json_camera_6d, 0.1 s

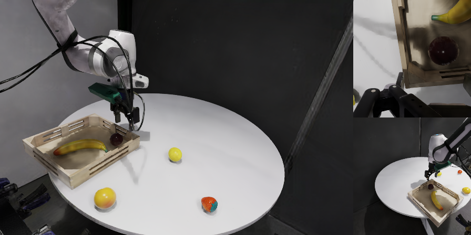R -202 34 824, -9 89 46, -75 -36 56, 79. Camera 532, 12 -88 -46
{"arm": {"position": [-0.202, 0.034, 0.824], "rotation": [-0.660, 0.290, -0.693, -0.746, -0.361, 0.559], "gripper": 0.079}}

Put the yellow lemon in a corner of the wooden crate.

{"arm": {"position": [-0.131, 0.030, 0.796], "rotation": [-0.665, 0.279, -0.693, -0.739, -0.385, 0.553], "gripper": 0.084}}
